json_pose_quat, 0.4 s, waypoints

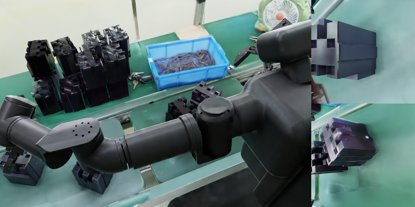R 310 -112 211, 3 69 -72, -100 3 0, 108. L 340 796 130, 23 39 -89, -86 51 0, 108. Camera -298 512 1031, 58 -24 -78, -39 -92 0
{"right": {"position": [0.310, -0.112, 0.211], "rotation": [0.269, -0.645, 0.667, 0.258], "gripper": 0.108}, "left": {"position": [0.340, 0.796, 0.130], "rotation": [0.204, -0.482, 0.844, 0.117], "gripper": 0.108}}

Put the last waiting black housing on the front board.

{"left": {"position": [0.342, 0.803, 0.130], "rotation": [0.208, -0.483, 0.842, 0.118]}}
